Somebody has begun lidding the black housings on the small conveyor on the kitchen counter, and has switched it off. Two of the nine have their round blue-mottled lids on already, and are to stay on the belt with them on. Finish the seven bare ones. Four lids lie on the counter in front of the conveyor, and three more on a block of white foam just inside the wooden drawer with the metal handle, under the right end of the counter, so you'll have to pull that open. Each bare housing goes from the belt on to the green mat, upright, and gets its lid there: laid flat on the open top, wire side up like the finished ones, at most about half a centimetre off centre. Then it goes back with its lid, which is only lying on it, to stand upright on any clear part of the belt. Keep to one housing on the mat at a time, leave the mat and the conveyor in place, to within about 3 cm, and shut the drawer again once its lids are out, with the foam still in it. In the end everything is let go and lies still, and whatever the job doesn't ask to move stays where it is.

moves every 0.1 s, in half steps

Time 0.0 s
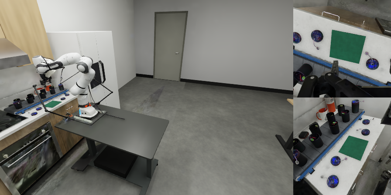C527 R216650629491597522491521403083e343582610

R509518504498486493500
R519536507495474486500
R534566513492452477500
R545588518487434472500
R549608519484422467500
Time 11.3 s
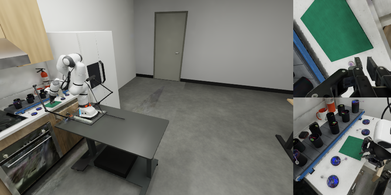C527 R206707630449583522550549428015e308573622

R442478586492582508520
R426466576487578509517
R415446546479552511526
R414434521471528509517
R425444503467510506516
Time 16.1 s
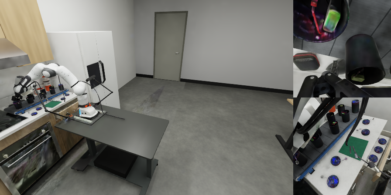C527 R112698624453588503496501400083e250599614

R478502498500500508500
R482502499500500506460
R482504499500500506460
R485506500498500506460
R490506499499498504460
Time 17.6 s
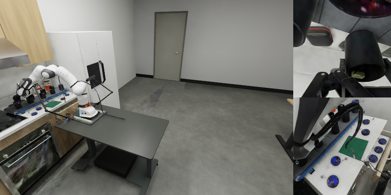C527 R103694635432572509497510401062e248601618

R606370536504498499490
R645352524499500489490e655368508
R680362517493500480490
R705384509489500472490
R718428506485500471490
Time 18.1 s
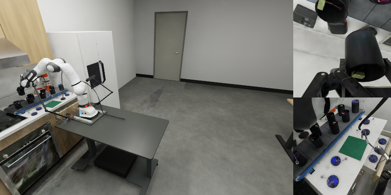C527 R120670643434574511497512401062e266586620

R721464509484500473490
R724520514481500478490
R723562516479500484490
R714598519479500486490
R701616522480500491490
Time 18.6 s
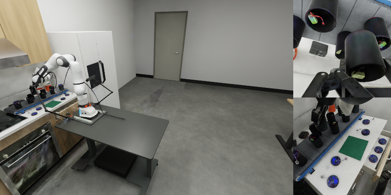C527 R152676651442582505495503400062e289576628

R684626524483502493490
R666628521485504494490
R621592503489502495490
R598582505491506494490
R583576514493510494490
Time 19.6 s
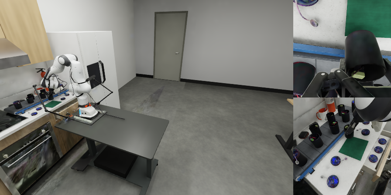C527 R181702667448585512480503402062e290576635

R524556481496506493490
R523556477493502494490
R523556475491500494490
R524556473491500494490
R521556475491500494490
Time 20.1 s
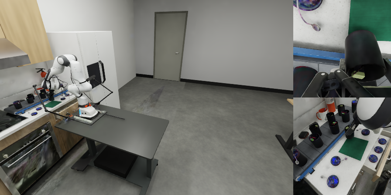C527 R181705668449585515478504402062e287577636

R520552472491500496490
R520548470491498496490
R520546470491498494490
R522544473491498494490
R522542473491498494490
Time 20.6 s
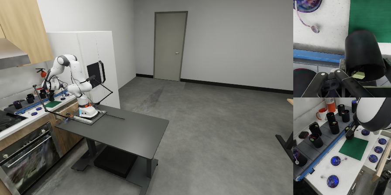C527 R181706668449585515478504402062e286577638

R522540473491498494490
R519536476491500494490
R512526485495500497490
R504512493
R501504496
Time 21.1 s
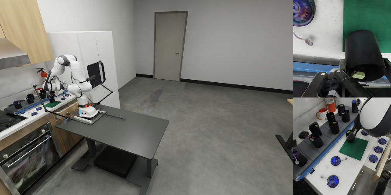C527 R184711665451586512479501402062e285578640

R501504496
R501504496
R501504496
R501504496
R501504496
R501504496
R501504496
R501504496
R501504496
R501504496498500499521
R501504496498500499521
R501504498498500499521
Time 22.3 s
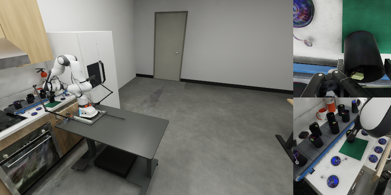C527 R184712664451587511479500402072e285578640

R500500500500500500516
R503486505502500501507
R506474508
R512466509507502498500
R520462509508502492500
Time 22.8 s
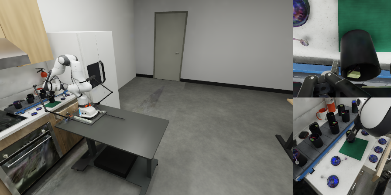C527 R183710663450586510479499402083e286578639

R530460512516506479500
R536456514522508471500
R536462514527508468500
R538468514529508468500e506516289
R565490498527504470500e519524317
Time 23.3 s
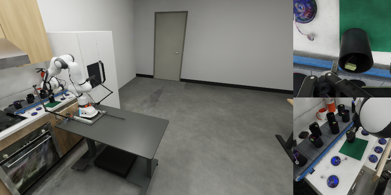C527 R186705662461591516479509403083e290576616

R589510484520502470500
R623538466511500474500
R646556456504502478500
R664568461500506477500
R670572468498510475500
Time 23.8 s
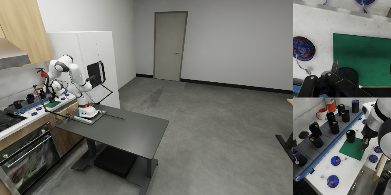C527 R208714653476595519481514403083e296577602

R656568479490508477500
R640564485483508479500
R609570487476504488500e484486562
R582582487472502497500e442482634
R537582485476500504500
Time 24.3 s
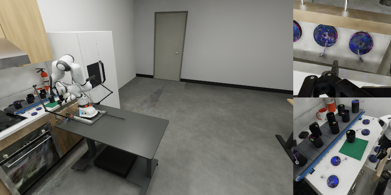C527 R230727649486598510480507402083e297577607

R504578485480500507500
R493560488484502504500
R491542494489502501500
R489526503494502500500
R486516507
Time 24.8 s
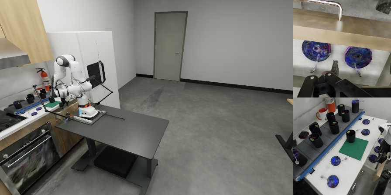C527 R232737648486599503480500402083e285577632

R484514506
R482516506
R484512506
R486508507
R486502507
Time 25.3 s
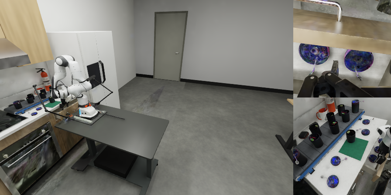C527 R232740648486599503480500402083e281579636

R485496509
R485494509
R485492509
R488494507
R493496504
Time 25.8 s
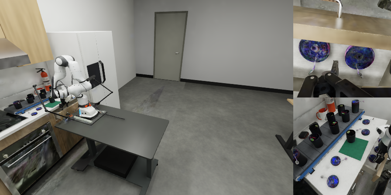C527 R230740648485599503479500402083e280579637

R497498503
hold
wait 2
R498524499
R496550499
R495566497
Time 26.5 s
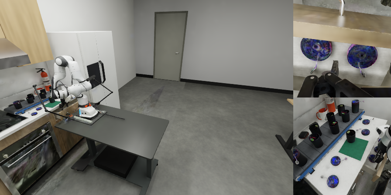C527 R229742649484599505478502402083e277581640

R494576492
R493566494
R491552496e447560581
R492532498e468542558
R492518500
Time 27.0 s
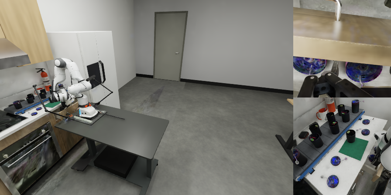C527 R229750649485599504478501402083e267590652

R494508500
R496502501
R496498499500498500460
R498498499500498500460
R498498501500498500460
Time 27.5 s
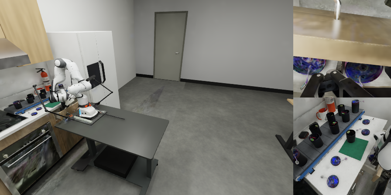C527 R229751648485599504478501402066e266591654

R499500502500498500460
R499502502500500500460e501508519
R500502500500500500460e500508516
R502478499496502499460
R504456499494502500460
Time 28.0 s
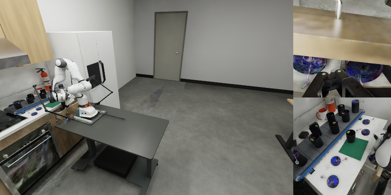C527 R229751648485599503478500402060e268591654

R506438500482506497490
R509426504474510495490
R510424509469512492490
R508424510468514489490
R515430512468516479490
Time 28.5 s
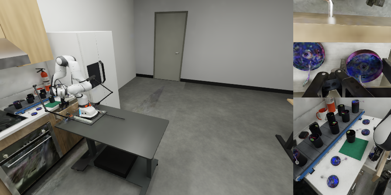C527 R228742648488598485472482406060e280581643

R524438512469516469490
R532450511476514458490
R537458508479512453490
R540462506485506446490
R544462507489500441490
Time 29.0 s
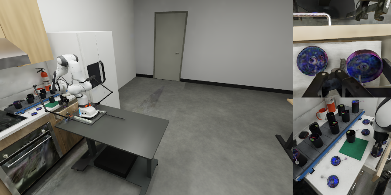C527 R231735650509595469462475411060e286578640

R544460507494492438490
R544460505496488437490e480518551
R543454501497482441490e482516545
R543450501499480448490
R543422501503480472490
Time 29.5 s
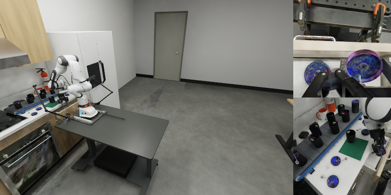C527 R236728649540586467466480408060e285579643

R543396501510482492490
R536382505517486513490
R531374508524492527490
R520374511532496535490
R511378511537498541490e632508243
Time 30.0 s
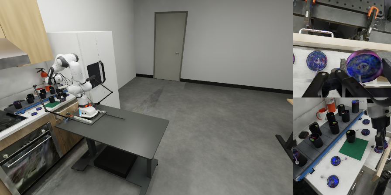C527 R232710650528592473475480405060e295575623

R468390518543502540490e607524284
R431400527550504538490
R395430536551506534490
R372454537546510531490
R358482537534512530490
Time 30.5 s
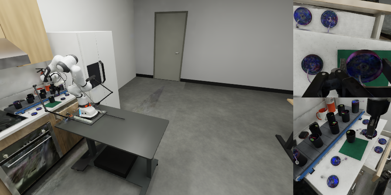C527 R212695655501600501479501402060e304577601

R351500541523510529490e432492552
R367522548508504523490e420486599
R381536551497500518490
R412548543491498510490
R436554533488498507490
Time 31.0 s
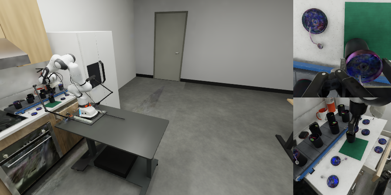C527 R190698664485599508479505402060e293576614

R462544513489500503490
R480528499492502500490
R492514492
R500506492
R505502495503502495490
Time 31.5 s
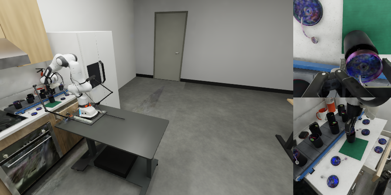C527 R185702665482598502480498402060e289576630

R509502496503502495490
R511504499503502495490
R512504501503502495490
R512504501
R510502501
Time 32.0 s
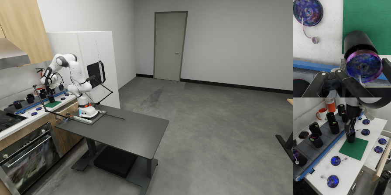C527 R185702665484599504479500402060e289576629

R508502500
R508502500
R506500502
R504500501
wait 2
R503506503
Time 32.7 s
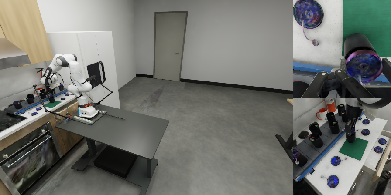C527 R186703665485599504479501402060e289576629

R503514503
R501514502
R499512502
R494508500
R492506500
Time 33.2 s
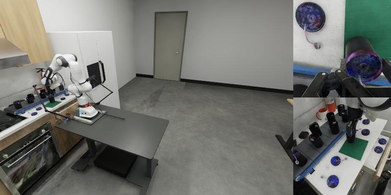C527 R187704665487599505479502402060e289576629

R492506500497500505490
R492506500497500505490
R492504500497500505490
R492504500
R494502500
R496502499
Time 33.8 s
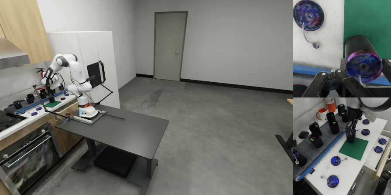C527 R187704665485599504479501402060e289576631

hold
hold
hold
hold
R500498500500500500516
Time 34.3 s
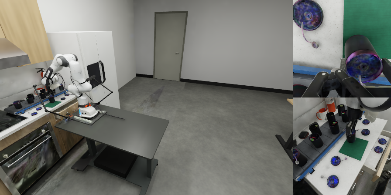C527 R186705665484599504479500402060e289576631

R500498500500500500516
R496508501504500516516
R489516501508502533511
R491528502509502544500
R499534498512500547500
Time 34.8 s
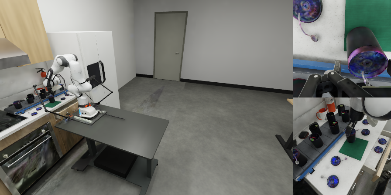C527 R184706666470595506479500402076e289576631

R500530492510500540500
R497528487506500533500
R495520488501498521500
R493514488499498510500
R492508492
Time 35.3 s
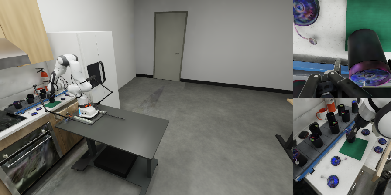C527 R184710667452587512478501403076e287577638

R492502492
R492500492499498502460
R492498492499498502460
R494500492499498502460
R495502495499498502460
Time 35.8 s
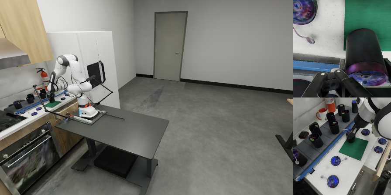C527 R184710666451587512478501402062e287577639

R497502497498500499460
R497502497498500499460
R499496498498498499460
R499492498
R501488498
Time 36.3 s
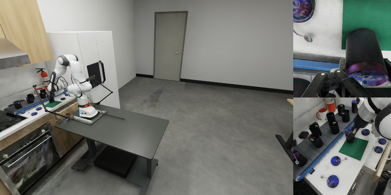C527 R183709665450586511480501402062e287577640

R503486503498500499490
R506486502
R508488500498500499490
R513488499496498499490
R514488495496496499490
